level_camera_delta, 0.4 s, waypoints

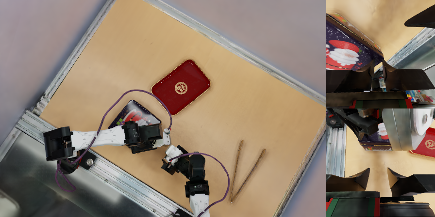R 17 1408 11, -69 48 54, 61 0 79, 59. L -104 1401 43, 19 97 -17, 17 -21 -96, 26. Camera 1485, 0 99 14, 100 0 0

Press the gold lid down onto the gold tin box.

R500500500500500500501 L501501509505500500500
